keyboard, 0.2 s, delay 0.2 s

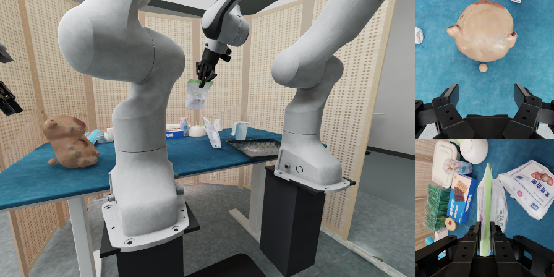R -33 -60 921, -36 86 35, 63 50 -59, 12. L -600 48 583, 36 90 22, 52 0 -85, 70. Camera 251, 0 22 98, 100 -1 0

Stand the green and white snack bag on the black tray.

R> d25 r1 w6 q4 x1
